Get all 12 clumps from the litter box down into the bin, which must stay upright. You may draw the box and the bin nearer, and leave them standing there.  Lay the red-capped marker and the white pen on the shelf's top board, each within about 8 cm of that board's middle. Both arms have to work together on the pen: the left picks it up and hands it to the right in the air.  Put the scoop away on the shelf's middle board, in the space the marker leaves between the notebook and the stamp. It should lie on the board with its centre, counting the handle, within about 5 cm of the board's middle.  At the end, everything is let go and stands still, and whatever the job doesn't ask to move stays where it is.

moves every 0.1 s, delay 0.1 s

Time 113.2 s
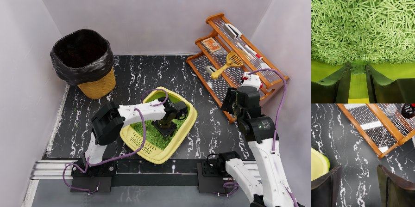C560 R579678355520551584597499477055 L510728328494600501570504572024

L499504501
L499504500
L500504501
L500504501
L500504501
L500504501
L500504501
L500504500
L500504500
L494492499506507503500
L488481498513514506500
L479463497521523511500
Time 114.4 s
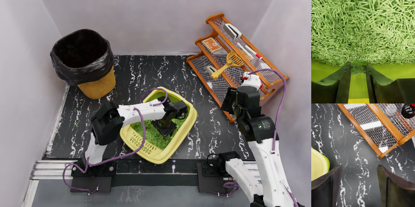C560 R579678355520551584597499477055 L509729329492600503571503570024

L473445495528531513500
L469428497533535513500
L463420502536536514500
L454416517538530515500
L449415528539525515500
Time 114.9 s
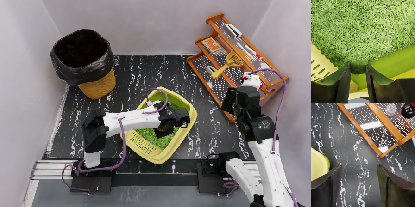C560 R579678355520551584597499477055 L500712328487592538591496541024

L446415541539516513500
L445414548538510511500
L445414550537507510500
L446414552536504509500
L446414553536504508500
